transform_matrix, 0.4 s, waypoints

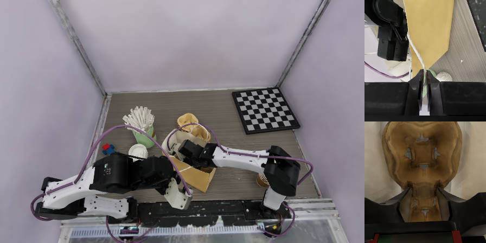R 184 26 58, 21 38 -90, 86 -50 -1, 45. L 86 103 310, 26 -55 -79, -71 44 -54, 6. Camera -138 49 940, 56 1 -83, -2 -100 -3
right matrix: 0.458 0.864 0.210 0.184 0.778 -0.504 0.375 0.026 0.430 -0.008 -0.903 0.058; gripper: 0.045
left matrix: -0.651 -0.712 0.262 0.086 -0.707 0.445 -0.549 0.103 0.274 -0.543 -0.793 0.310; gripper: 0.006

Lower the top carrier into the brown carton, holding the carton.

right matrix: 0.466 0.859 0.213 0.183 0.779 -0.512 0.361 0.022 0.419 -0.002 -0.908 0.054; gripper: 0.035
left matrix: -0.648 -0.711 0.273 0.086 -0.713 0.440 -0.546 0.103 0.268 -0.549 -0.792 0.310; gripper: 0.003
